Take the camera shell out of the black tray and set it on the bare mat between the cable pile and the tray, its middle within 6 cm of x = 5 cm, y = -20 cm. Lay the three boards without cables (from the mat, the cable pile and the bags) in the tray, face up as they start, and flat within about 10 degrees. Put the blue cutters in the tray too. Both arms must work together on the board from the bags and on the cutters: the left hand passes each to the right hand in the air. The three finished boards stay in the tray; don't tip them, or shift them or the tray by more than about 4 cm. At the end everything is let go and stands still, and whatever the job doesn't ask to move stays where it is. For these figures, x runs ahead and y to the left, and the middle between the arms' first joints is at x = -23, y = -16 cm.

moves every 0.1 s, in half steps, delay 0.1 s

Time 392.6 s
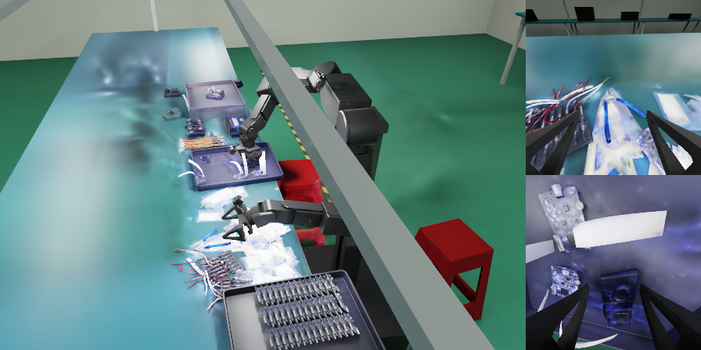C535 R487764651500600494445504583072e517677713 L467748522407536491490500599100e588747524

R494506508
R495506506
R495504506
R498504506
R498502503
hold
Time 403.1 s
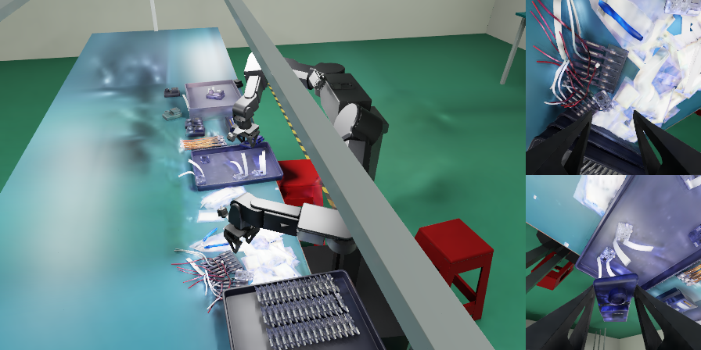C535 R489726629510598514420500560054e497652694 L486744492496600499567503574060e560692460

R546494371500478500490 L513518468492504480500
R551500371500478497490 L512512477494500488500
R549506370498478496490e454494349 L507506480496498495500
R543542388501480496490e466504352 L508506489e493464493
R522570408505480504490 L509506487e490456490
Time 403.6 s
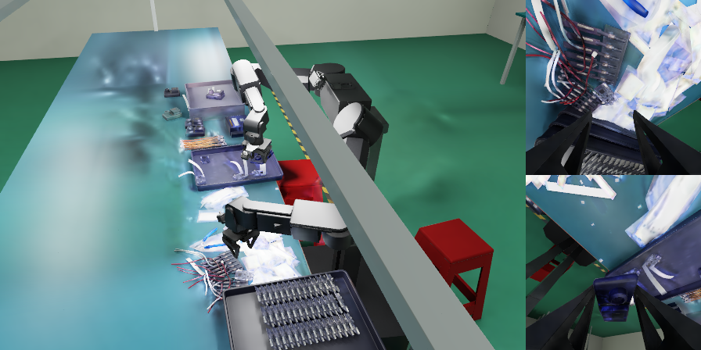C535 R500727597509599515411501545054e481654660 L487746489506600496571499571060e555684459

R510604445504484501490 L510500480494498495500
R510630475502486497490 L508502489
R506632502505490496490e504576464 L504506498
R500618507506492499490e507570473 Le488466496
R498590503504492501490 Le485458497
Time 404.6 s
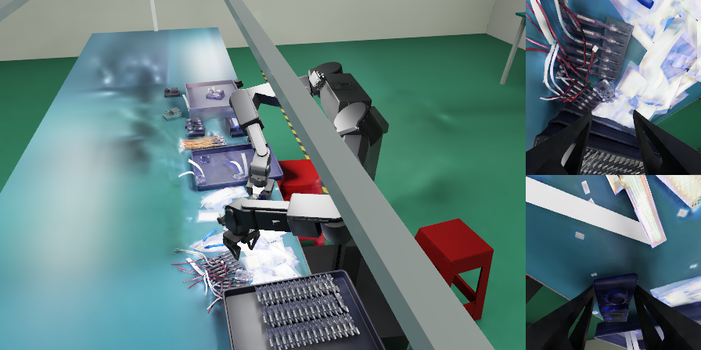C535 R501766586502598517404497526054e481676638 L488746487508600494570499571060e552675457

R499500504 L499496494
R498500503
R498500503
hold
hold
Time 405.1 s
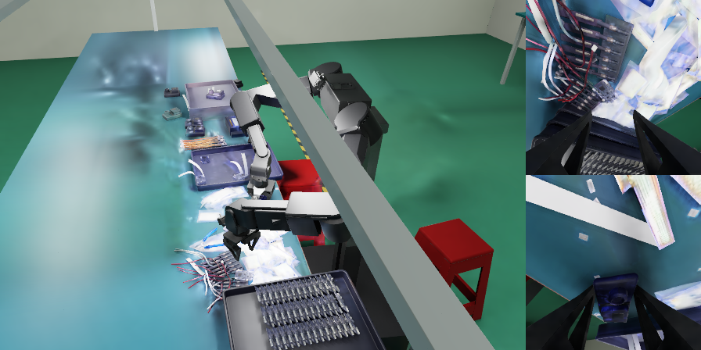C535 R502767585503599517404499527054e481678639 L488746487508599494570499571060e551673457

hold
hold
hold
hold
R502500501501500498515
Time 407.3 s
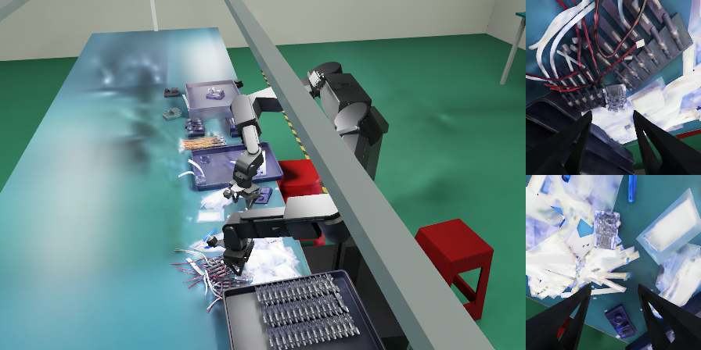C535 R482753557490599493425497566067e482679630 L486756481510600497528500596060e549674458

R446522417488524506500 L492522501500486497500
R471534452493514503500e522542459 L491512506500494500500
R485540479499508502500e518540478 L493508510
R503528492 L495508514
R504510495 L495508514
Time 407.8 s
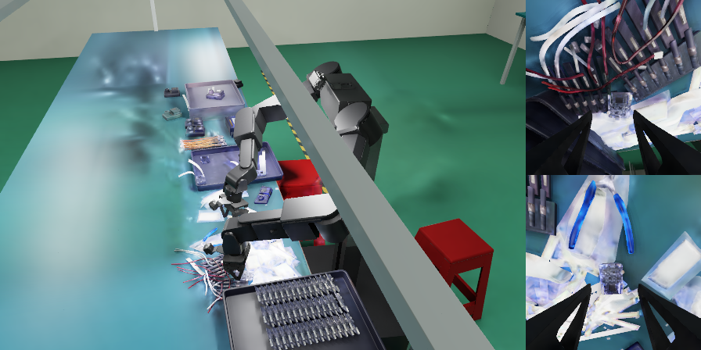C535 R473760543485598488435499576067e486687619 L485759479510599498518500598060e547675459

R505496489 L495508514
R505496489 L495508514
R504494488 L496504509
R504496491
R501498496
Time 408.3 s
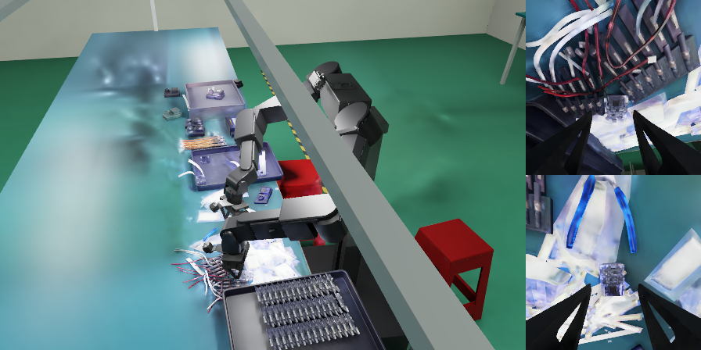C535 R473761543485598488435499576067e487688619 L484759481510599499518500598060e546676460

hold
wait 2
R498506499
R501510496500498500500
R502512497
R504514498500496500500
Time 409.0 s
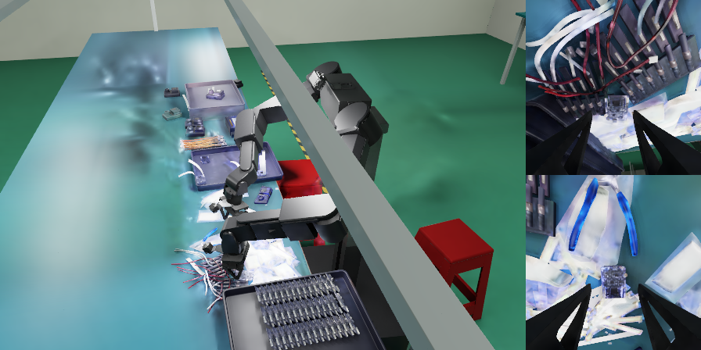C535 R473761542484598487434499575067e487688618 L484759481510599499518500598060e546676460

R506520499
R509522501
R510524500
R508522499501496498500
R507520500
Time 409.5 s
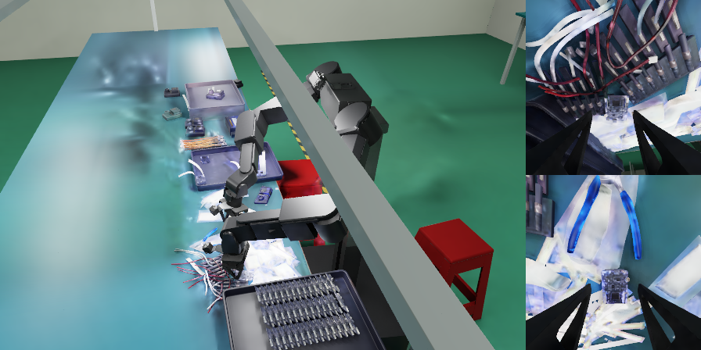C535 R473763541484598486433499574067e488689617 L484759481510599499518500598060e546676460

R505522504
R508524503e509524501
R508522503e509524501
R513524502499502494500
R500500500500500500500
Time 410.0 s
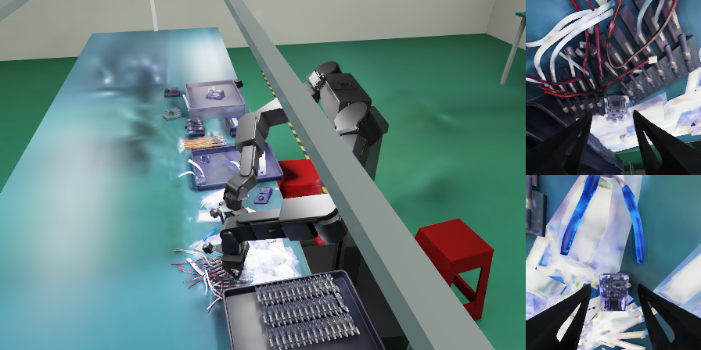C535 R472766541483598486432498573067e489692617 L484759481510599499518500598060e546676460

R500500500
hold
hold
hold
R503504500498500499478
R503506500498500499478
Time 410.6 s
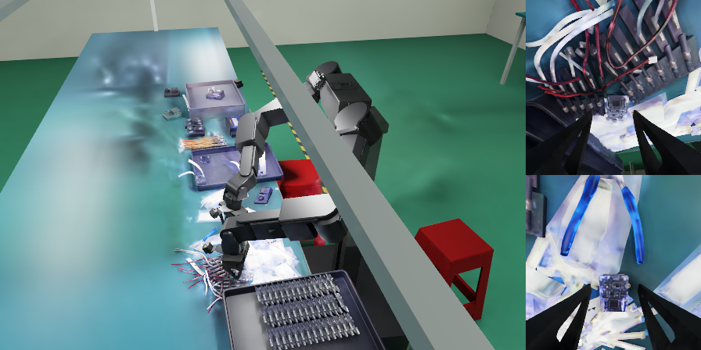C535 R472766541482597486432498573067e489692617 L484759481510599499518500598060e546676460

R502506501500500500473
R502506501500500500487
R502504501500500500491
R502504501500500500492
R502504501500500500492
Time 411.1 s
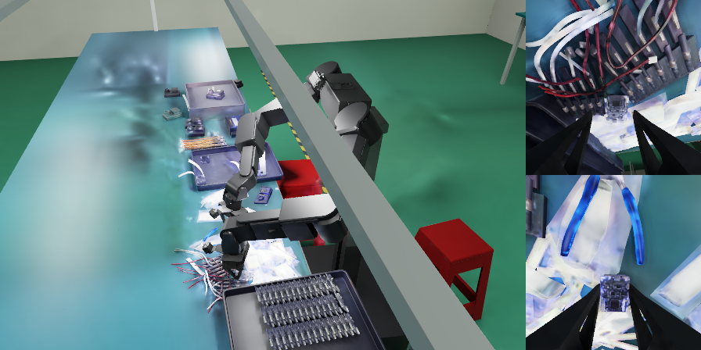C535 R471766541482597486432498573040e489691617 L484759481510599499518500598060e545676460

R503482502 L498512506
R503462502 L495522511
R496432522498496499490 L495530511
R485406541497492500490 L498532503
R466428592496496502490 L504528495e488500506
R467464621497496500490e478484637 L506522495e489496505
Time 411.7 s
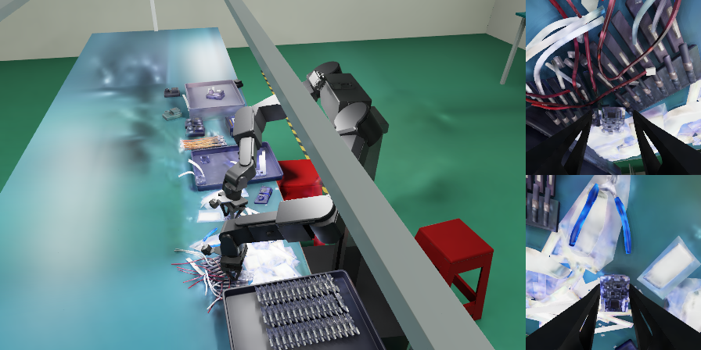C535 R472757544484598487430498572040e486686621 L482764483509600500518499598060e543679461

R477494641498494496490e491500649 L508516496
R481500636498496496490 L508514496
R484496632498496496490 L508514496
R479492628497494498490 L508514496
R476492633 L508514496
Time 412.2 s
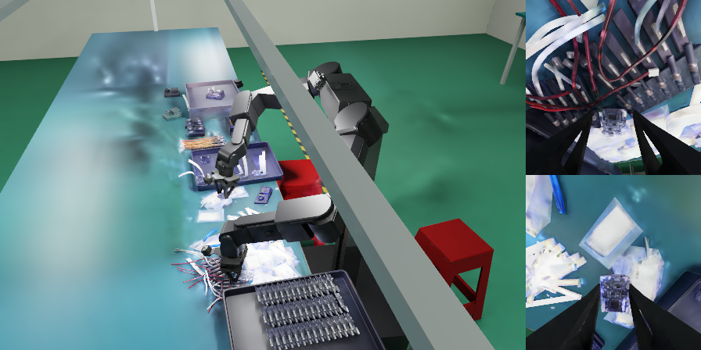C535 R463754579485598485427499568040e484682657 L482765483509600499518499598060e542678462

R471490637500500500490 L508514496
R469484633497498500490 L508514496
R469484633497496500490e547476610 L508514496
R472508618e543494585 L508514496
R473534596 L508514496
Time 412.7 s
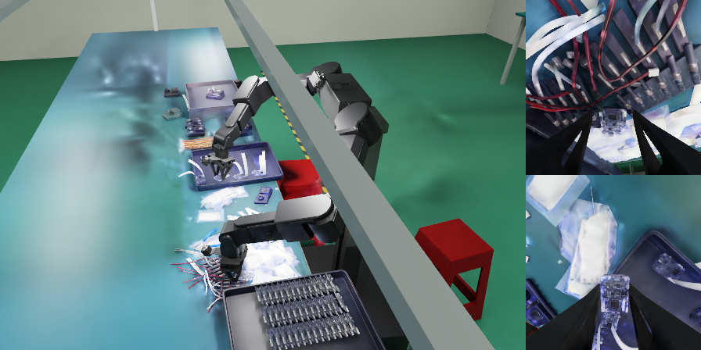C535 R455753611486597483423500564040e492677683 L482765483509600499518499598060e542678462

R493564554 L508514496
R500570527 L508514496e490492503
R502550511 L508514496e490492503
R503532502 L508514496
R501512498 L508514496
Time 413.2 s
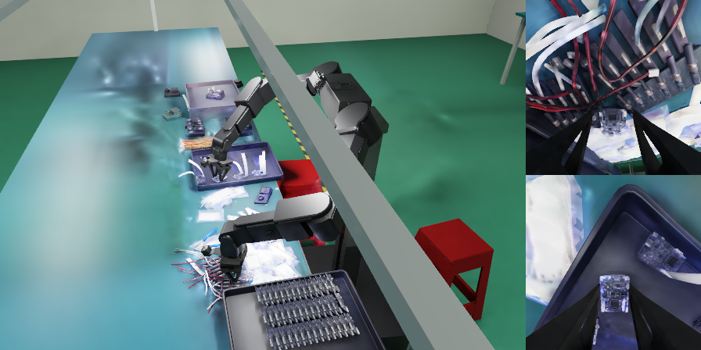C535 R453764620485597483425500566040e495681688 L482765483509600499518499598060e541676462

R502506501 L507514497
R503504502 L508514496
R503504502 L508514496
R503504502 L508514496
L508514496
L508514496
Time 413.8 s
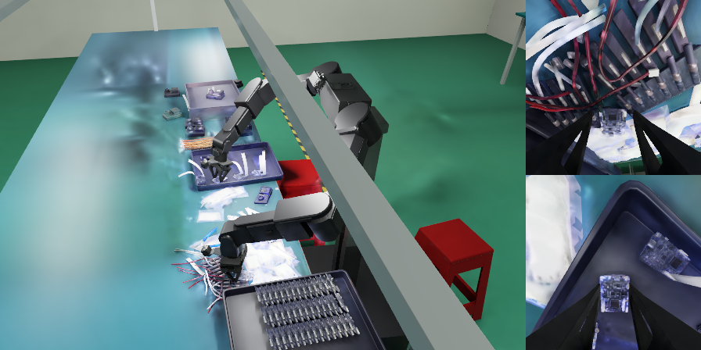C535 R453765620485597483425500566040e495682688 L482765483509600499518499598060e541676462

L508514496
L508514496
L510500497
L512484497
L526484499
L534488505
L531498495
L525508493
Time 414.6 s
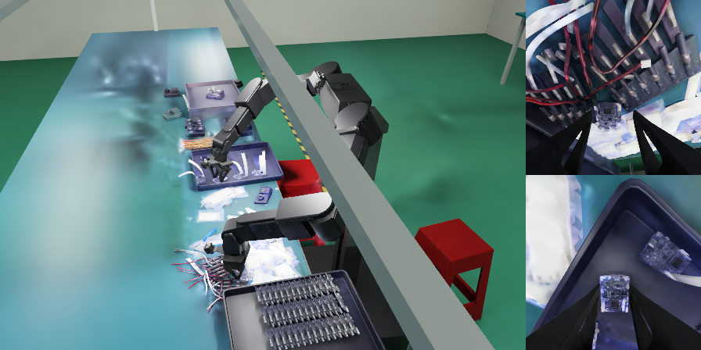C535 R453765620486597483425500566040e495682688 L484763484509600499518499598060e543676461

L518518498
L514518498
L508510499
L507504493
L509502491
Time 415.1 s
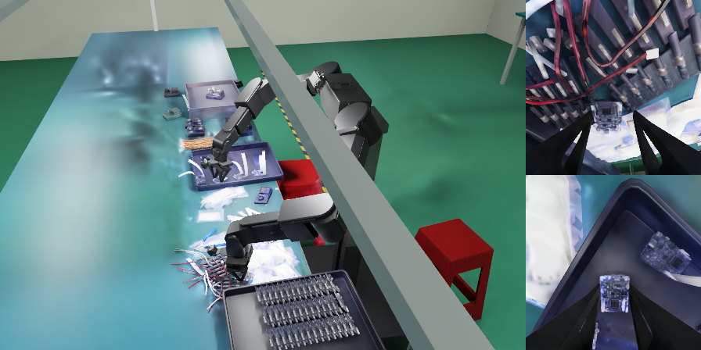C535 R453765620486597483425500566040e495682688 L486766484509600499518499598060e544676460

L509502491
L507502493
L507502493
L505502496
L505502496
L506502499
L502502494500500500483
L501504488500500500483
L502504484498496499479
L500504480497494498489
L500502483497496498490
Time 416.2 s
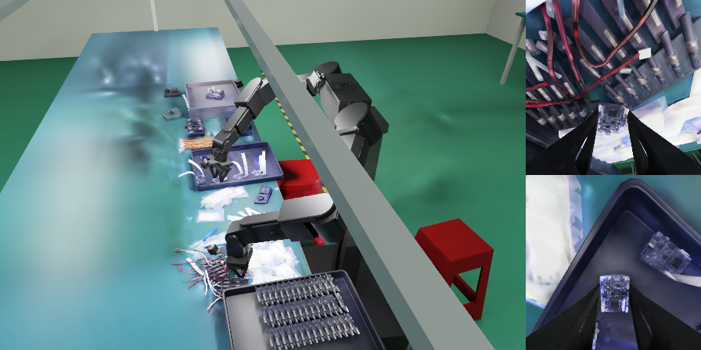C535 R453765620486597483425500566040e495682688 L486766485509600501521497598042e544676460

L498502482497496500490
L498502482497496500491
L500502483
L500502483496496499490
L500502483
L500502483
L500502483
L500502483
L500502483
L500502483
L502496484
L503488485
L503482485
L504476488
L503472492
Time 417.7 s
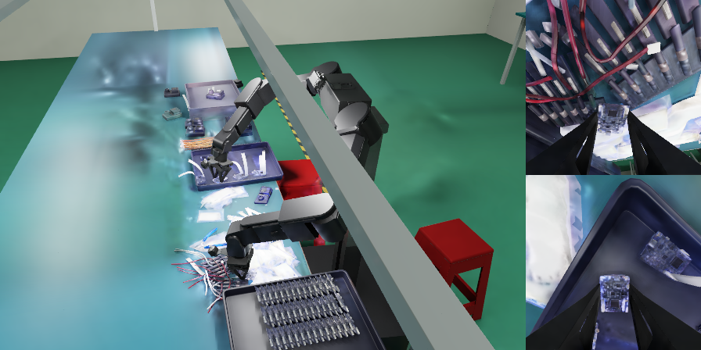C535 R453765620486597483425500566040e495682688 L488765483511599499519499598042e544675460

L496466502
L490470503
L487478501
L487484501
L487484501
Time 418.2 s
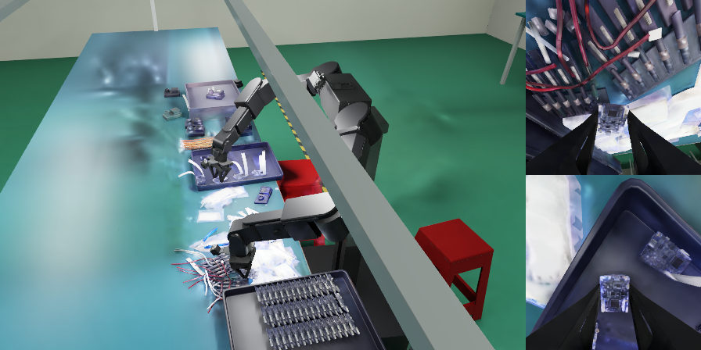C535 R453765620486597483425500566040e495682688 L489763483512599498519499598042e546674459

L487484501
L487484501
L490486500
L493490500
L496494499
L496496499
L497496500
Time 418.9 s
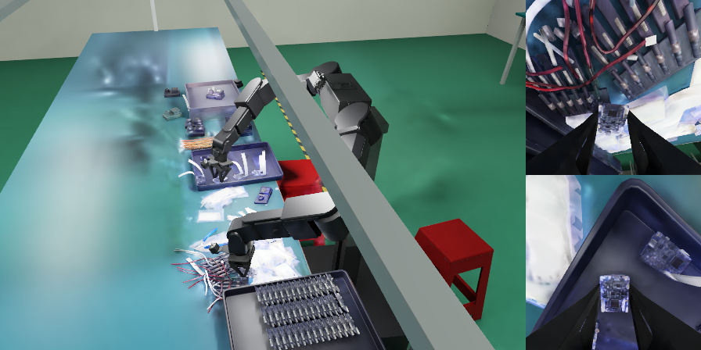C535 R453765620486597483425500566040e495682688 L489762483510599499519499598042e546673459

hold
hold
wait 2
L499480502503494500490
L498460506504490501490
R500500500500498500516 L485444538506486505490
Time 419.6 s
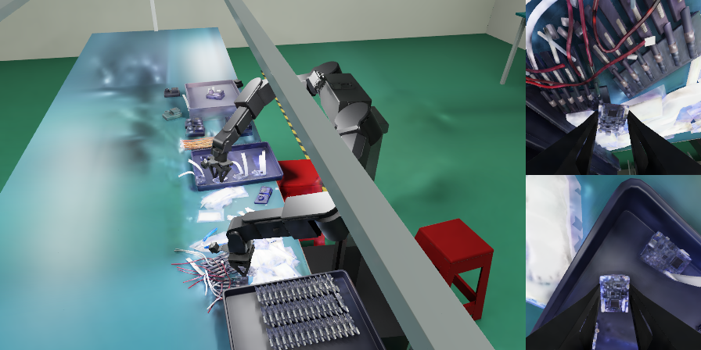C535 R453765620486597483425500566040e495682688 L488759483511599499516499599042e546673459

R501500498500498500516 L477442570509484504490
R497480500498502506512 L465454613512486504490
R498462499496504512500 L456464636515486503490
R503428490492504521500 L441470654518490503490
R504406481489504526500 L433468641515488503490
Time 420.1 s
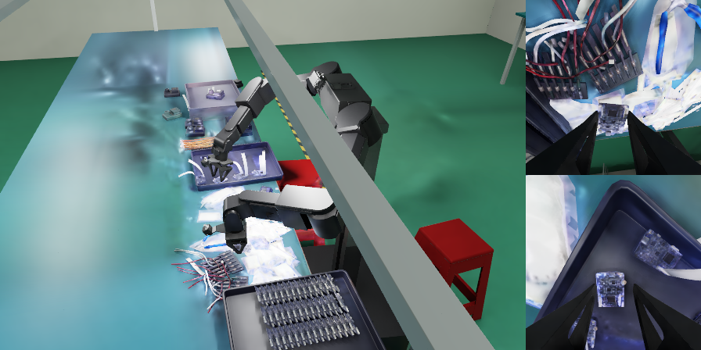C535 R453763622480597484427496568053e496681689 L482747500508599508494493600042e541672461

R505390442484504536506 L415464619514482505490
R503390414483506544506 L404466606514482505490e406500566
R521418375482500539510 L391470589512480504490e406492573
R529442351482498536508 L385470570506478502490
R529456346481498533511e460554395 L390480571508476499490
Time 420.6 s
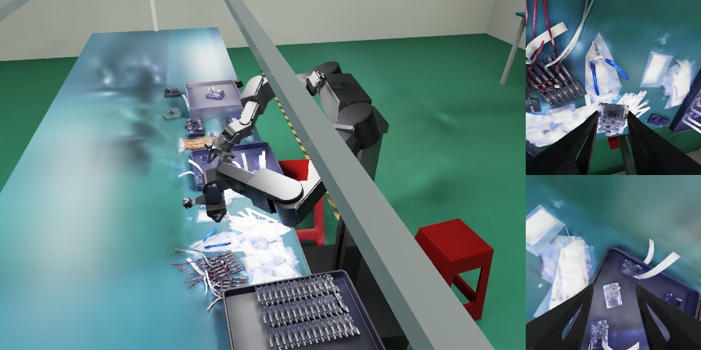C535 R449741609445581481442478578062e495681687 L461737526502598520478481596042e520674476

R536472358486500529507e467554385 L388478577510476500490
R529476371487504528510 L399474590510474503490
R523472369489502529507 L412474602513472502490
R500476394492504529509 L449488609513476499490
R485484415494506525506 L474498605510480500490
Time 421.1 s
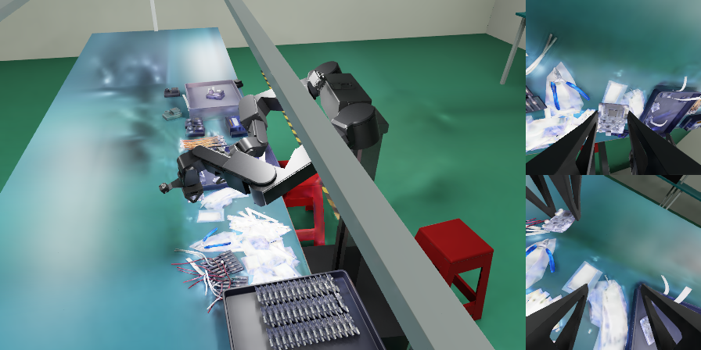C535 R454731576422557475453472584077e487691659 L438731546495596528458473587042e504675496

R468490452495508521506 L495502583508488499490
R467500474498506513500 L506510563507494497490
R481506492499504504500 L507518535
R492502497e506514499 L508516523
R499494494e504510501 L506512516
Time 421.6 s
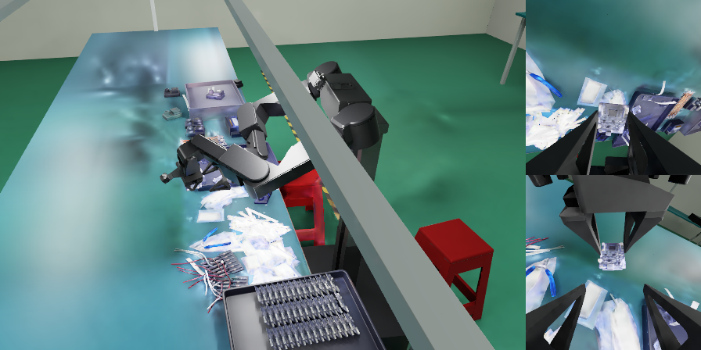C535 R449730567414545477460468586083e486694646 L435729559491595531451469581042e499677506

L506510516
L506510516
L506510516
L503510512
L504508505
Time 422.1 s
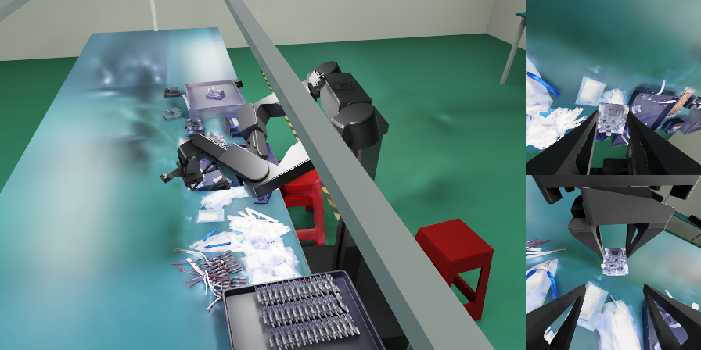C535 R448729567414545477460469586083e487695646 L435729561491595531451469581042e499678506

L501506498
hold
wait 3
R492502494
R483504493
R476504492
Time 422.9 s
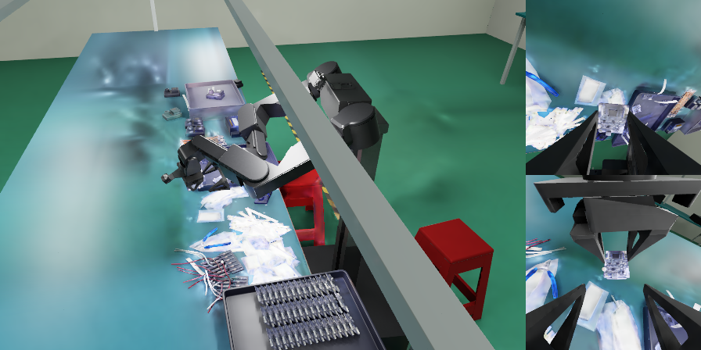C535 R448730566414546476460469586083e487695646 L436730561492595531451469581042e499678507

R474504496
R476504495501502498500
R478504496
R485500497
R493498500
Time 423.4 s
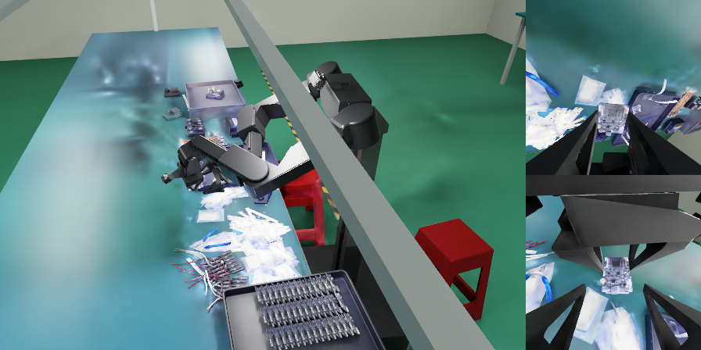C535 R443731565415547477460469586083e487695645 L436730561492595531451469581042e499678507

hold
hold
hold
R500498500500498500460
R500498500500498500460
R499498502499500502461
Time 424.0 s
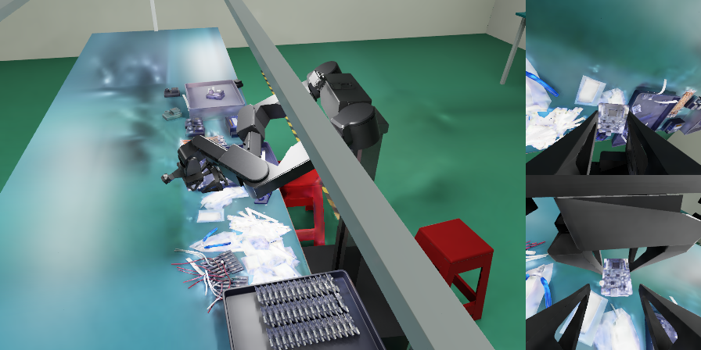C535 R442731564415547477459469586060e487695645 L436730561492595531451469581041e499678507

R499496502499500502481
R501498498502498501491
R501498498502498501492
R500498500500500500492
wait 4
L499498502500500500518
L499498502500500500518
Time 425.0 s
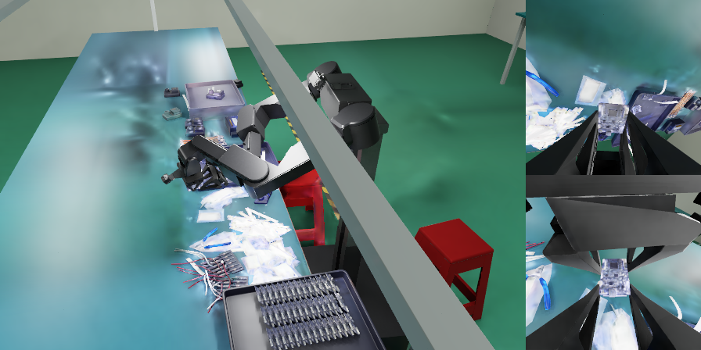C535 R442731565415547477460469586040e487695645 L436731561492595531450469581043e499678507

L500498500500500500513
hold
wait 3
R511510515498494499490 L490482490496502502500
R521522530498490496490 L481468479492504501500
R522530575497486490490 L492474440481508506500
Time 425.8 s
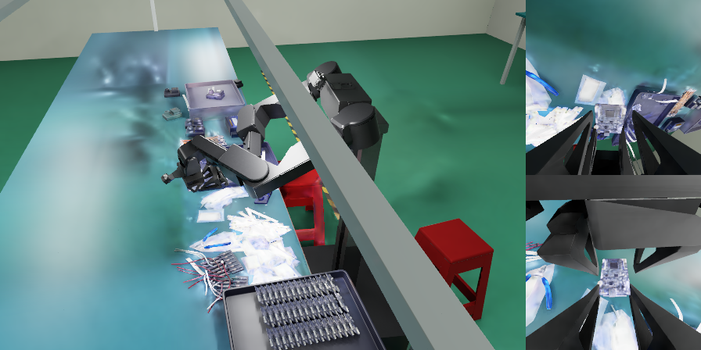C535 R443731565415546474457469585040e488695649 L435729561493595531451469582058e500678506

R519532604495482487490 L508492410475512511500
R513522633493482485490 L544528384473514507490
R511516639493480485490 L565552375471514506490
R514512638492478487490 L579562387472518505488
R512514641492478487490 L582564399473520503494
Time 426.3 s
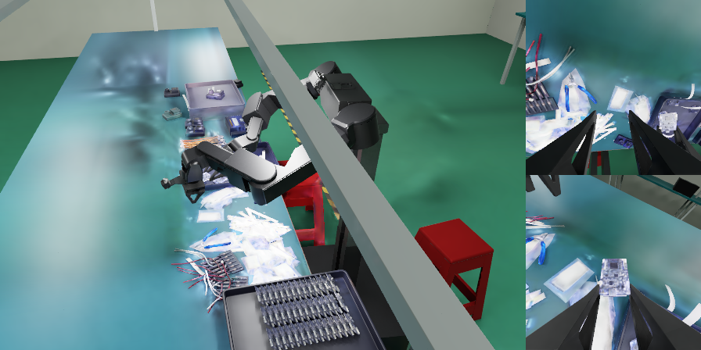C535 R446738588426553458440477576040e496695679 L439729541488598515460481590047e504672494

R508516643494478488490 L573572405475518504492
R503518647495480489490 L568582409478516504500
R497522651497484488490 L556598436484512501500
R488524661499486487490e564450568 L541604460491506499500
R483524660500486490490e550458551 L523582485495504496500
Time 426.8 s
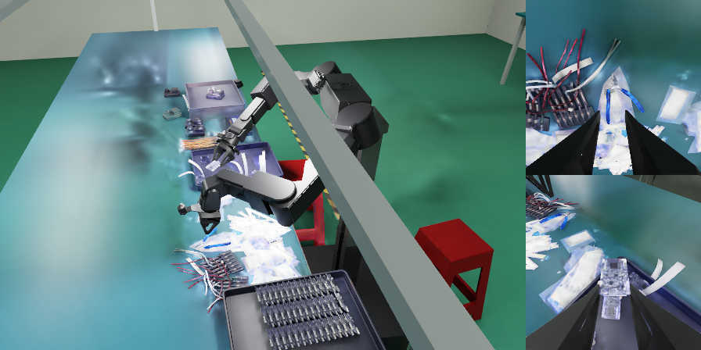C535 R453743618448556436419492558040e514682709 L453747518483599498473497596036e518677478

R476524660497488490490 L511560488e510542507
R481564626501494491490 L500530493e504526508
R473596592507502497490 L500514507
R490598542504502495490 L499502509
R504592508503502492490 L498500506
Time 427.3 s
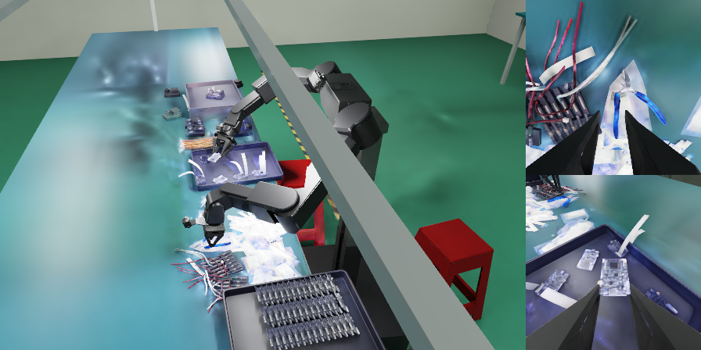C535 R450754649461557428411498546040e519677715 L457760515485599495474500597036e521685478

R506560502 L498500506
R500538507 L498500506
R497520508 L498500506
R502514504 L498500503
R504510501
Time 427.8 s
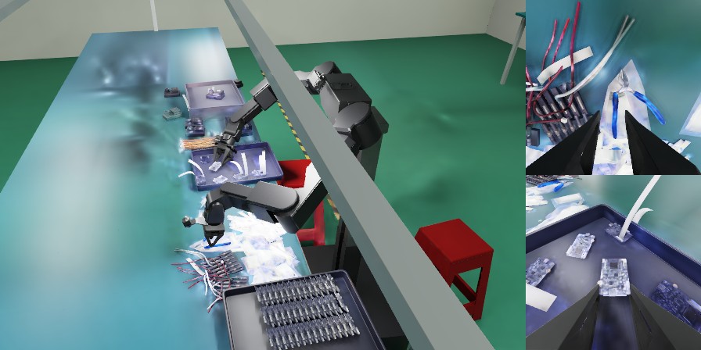C535 R450764649462558428412500547040e516682711 L457760515485599496475500597036e521685479

R506510499
R504510501
R506510499
R503508500
R501504498
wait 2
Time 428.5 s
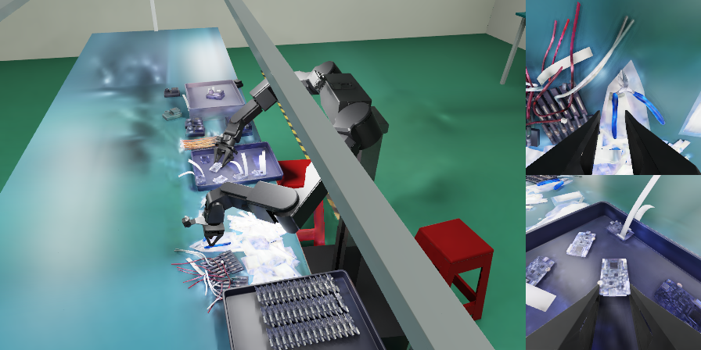C535 R451765649462559428412500547040e516683710 L456760515484599496475500597036e521686479

hold
L502518504500498500500
L503538510500496500500
L507546510
L508538506
L502516497
L499504494
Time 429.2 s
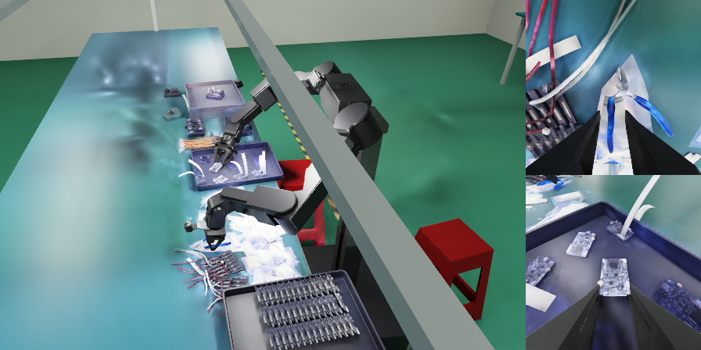C535 R451765649462559428412500547040e516683710 L457766517485599496474500596036e520690481

L501504498
L501504498
L503504500
L503504500
L503504500
L503504500
L503504500
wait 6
R500500500500500500516 L503500500500500500464
R500500500500500500516 L503498500500500500464
R500480500502502501512 L504478495500500500479
